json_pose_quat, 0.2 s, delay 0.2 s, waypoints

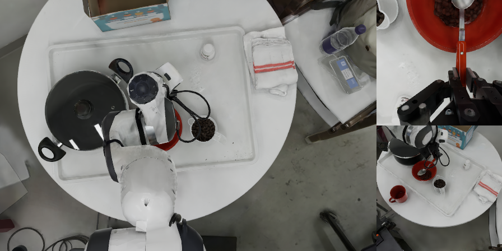R 667 27 101, 13 -3 -99, 6 100 -3, 17. Camera 456 -77 1485, 8 1 -100, 4 -100 0
{"arm": {"position": [0.667, 0.027, 0.101], "rotation": [0.065, 0.029, 0.997, -0.014], "gripper": 0.017}}

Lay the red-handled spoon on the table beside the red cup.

{"arm": {"position": [0.663, 0.026, 0.151], "rotation": [-0.011, 0.020, 1.000, 0.000], "gripper": 0.000}}
